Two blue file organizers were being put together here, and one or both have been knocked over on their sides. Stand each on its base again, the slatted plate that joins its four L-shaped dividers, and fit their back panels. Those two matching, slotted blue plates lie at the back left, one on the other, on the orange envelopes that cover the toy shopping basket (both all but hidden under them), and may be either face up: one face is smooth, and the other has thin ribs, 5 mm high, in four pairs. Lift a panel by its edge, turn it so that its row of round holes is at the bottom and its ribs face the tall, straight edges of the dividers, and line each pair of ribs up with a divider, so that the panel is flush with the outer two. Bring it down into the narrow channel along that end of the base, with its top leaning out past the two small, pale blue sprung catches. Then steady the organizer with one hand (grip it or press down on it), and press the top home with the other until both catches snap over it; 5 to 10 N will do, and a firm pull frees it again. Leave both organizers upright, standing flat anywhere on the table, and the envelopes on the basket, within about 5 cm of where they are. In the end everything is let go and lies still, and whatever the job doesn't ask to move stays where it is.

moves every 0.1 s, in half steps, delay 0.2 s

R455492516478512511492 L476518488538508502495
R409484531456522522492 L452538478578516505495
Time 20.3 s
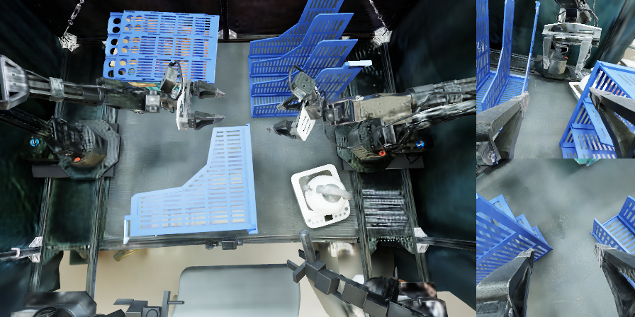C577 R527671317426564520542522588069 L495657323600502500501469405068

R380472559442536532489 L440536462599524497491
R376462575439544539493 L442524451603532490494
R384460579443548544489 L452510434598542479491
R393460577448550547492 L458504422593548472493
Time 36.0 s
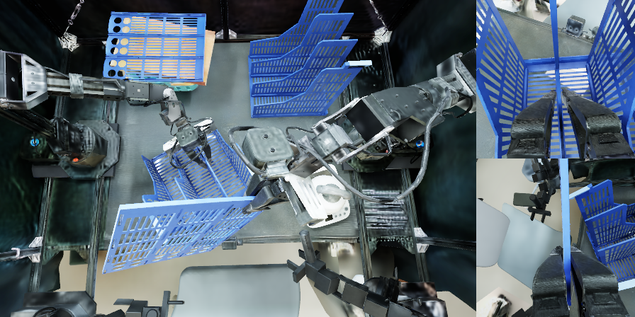C577 R505613251437566459466524591002 L481680280543560433416500446003

R512600499552482473498 L501508504
R504584509541488478498 L500506503
R501574512535490480498 L498506501
R502568513532492479498 L498504501
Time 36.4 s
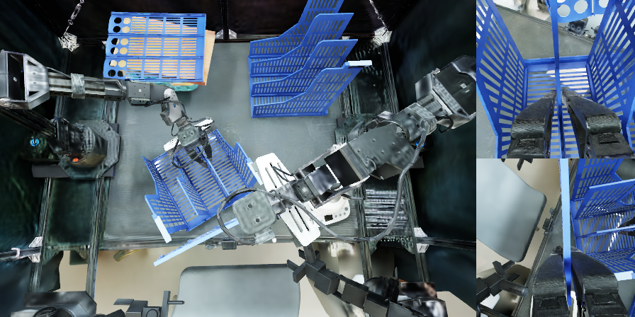C577 R509629252453586477454498589002 L481681281544560433416500445003

R502566516532494479498 L498504501
R501544509522498486498
R498526501511500492498
R498510497
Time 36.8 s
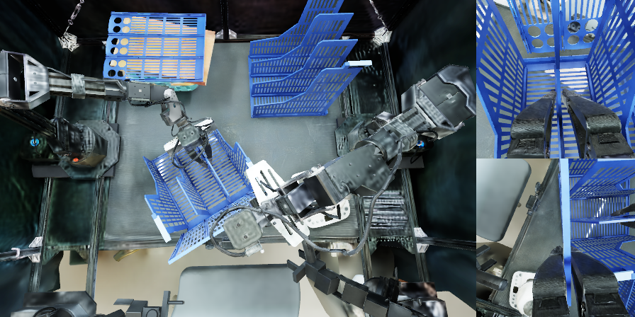C577 R509638255463593492448487585002 L481681281544560433417500445003

R498508494
R496506495
R498508497
R499506496
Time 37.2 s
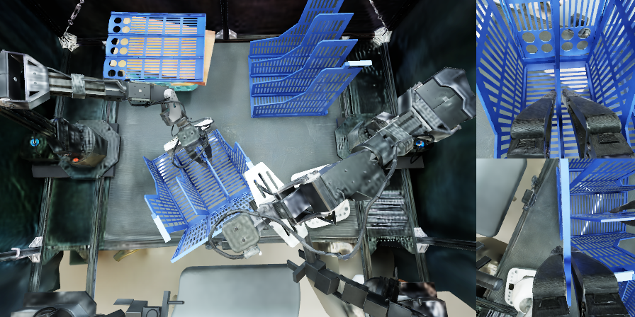C577 R509639255464593493448486584002 L481681281544560433417500445003

R500502497
hold
hold
hold
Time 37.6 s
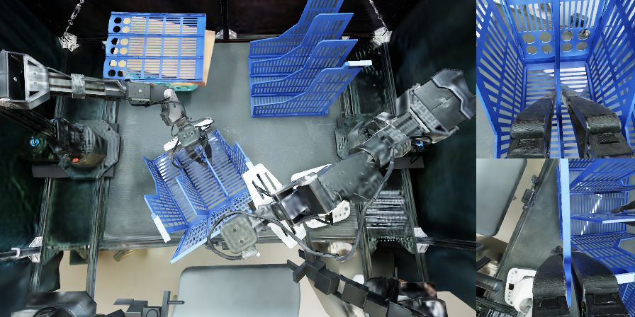C577 R509639255464593494448486584002 L481681281544560433416500445003

R493502515492502496498 L500504500
R487504529485504493498 L500508500
R486502532489504495498 L500508500
R490502527496504498498 L500506500
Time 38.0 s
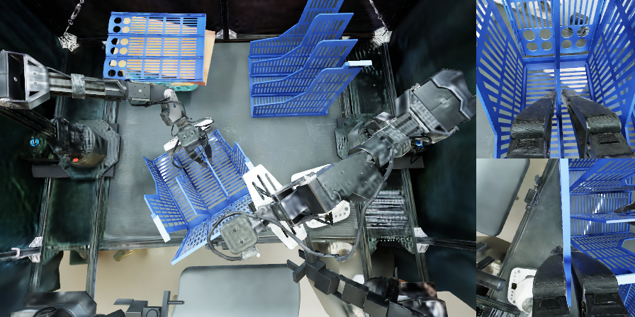C577 R508640256466594489449492585002 L481681281544560433416500445003

R497504520 L500506500
R497508520 L500508500
R498516518 L500506500
R498518518 L498504501
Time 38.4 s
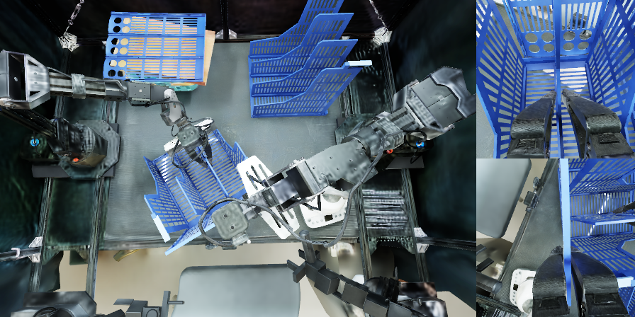C577 R507641257467594488449493586002 L481681281544560433417500445003

R502526513 L498506501
R504532512 L498504501
R504532512 L498504501
R504532509 L498504501
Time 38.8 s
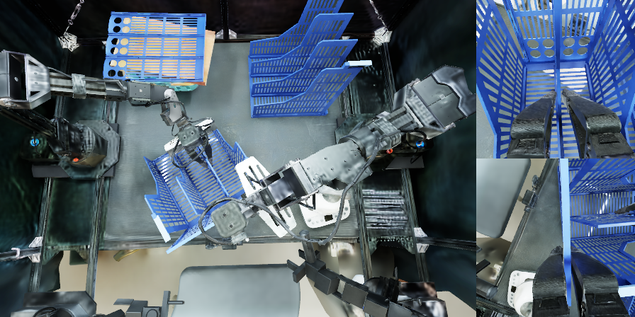C577 R506645258467594488449493586002 L481681281544560433417500445003

R507522510 L498504501
R507516513501502494498 L498504501
R504516516500502493498 L498504501
R501514519499502491498 L500504500
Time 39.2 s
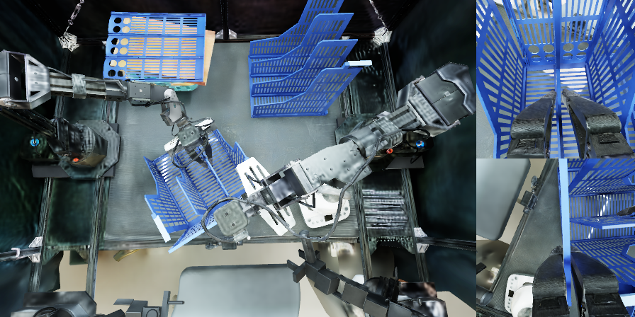C577 R506647258465593487449492585002 L481681281544560433417500445003

R495512528495502489498 L500504500
R488510538491502487498 L498504501
R482510547488504487498
R477510556488506487498 L497504500
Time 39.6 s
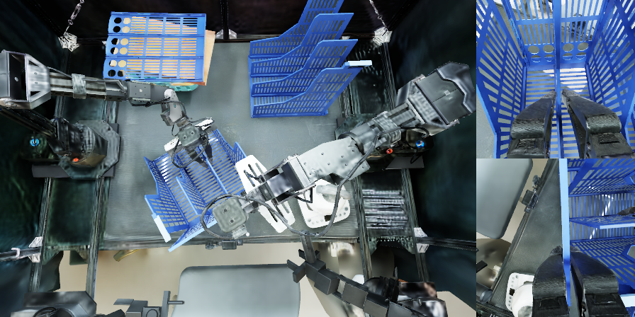C577 R506647259468593484447497585002 L481681281544560433417500445003

R475512558492508489498 L498504501
R474512560494512492497 L498504501
R475514558499514496496 L497504500
R477512556500514497496 L497504500
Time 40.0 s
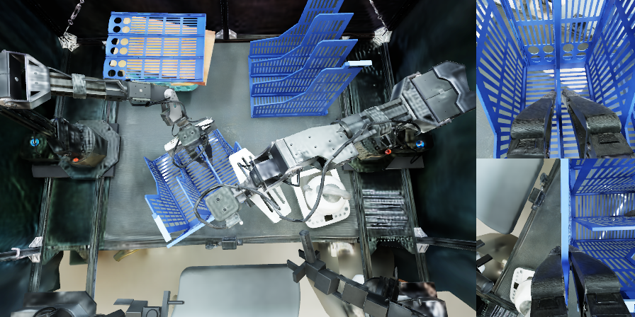C577 R506647260474593476445506583004 L481681281544560433417499444003

R478508548503512498496 L499504498
R480504541503510498496 L497504500
R479504540503510500496 L497504500
R480504541503510500496 L497504500
